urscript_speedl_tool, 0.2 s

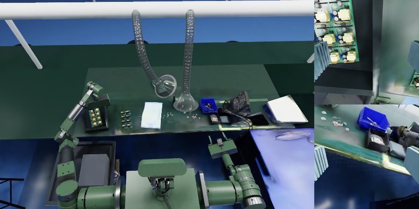R 410 1165 548, -4 38 92, 93 -31 17, 86. L -381 1165 742, 1 100 1, 96 -1 28, 86. Camera 1258, 1 82 57, 100 -1 0

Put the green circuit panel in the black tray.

speedl(in_tool([0.000, 0.000, 0.000, 0.00, 0.00, 0.00]), a=5) # right
rq_move(1) # right
speedl(in_tool([-0.080, 0.235, -0.004, -0.01, -0.01, 0.13]), a=5) # left
rq_move(0) # left
